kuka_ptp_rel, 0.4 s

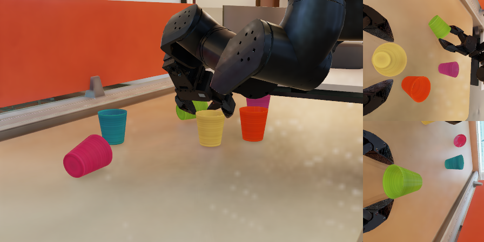R joints -16 -27 -2 -59 7 -6 72, 487 -285 34, 37 72 -60, 89 -45 0, 75. L joints -1 21 -32 -116 -21 38 -61, 325 -47 75, 8 -74 -66, -99 -10 -1, 84. Camera -171 922 321, 50 -83 -23, -86 -52 -1

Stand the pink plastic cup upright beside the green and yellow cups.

R: PTP_REL {A1 3.79, A2 -2.66, A3 4.46, A4 -18.45, A5 8.36, A6 5.23, A7 0.87}
R: GRIP(63.8)
L: PTP_REL {A1 -10.43, A2 4.57, A3 -5.79, A4 -4.79, A5 -8.77, A6 16.33, A7 -10.95}
L: GRIP(85.4)
